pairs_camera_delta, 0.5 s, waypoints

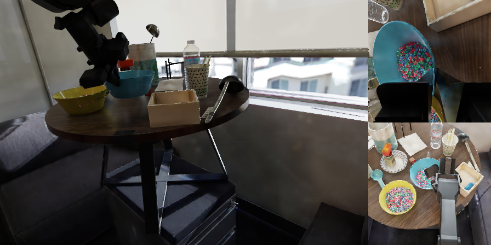R -195 -118 655, 32 64 70, -12 76 -64, 3. Camera 226, -8 -92 -37

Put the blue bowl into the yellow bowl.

position x=-21 y=-36 z=-13 rotation rx=-0.2 ry=+0.1 rz=+0.2 grip=-3
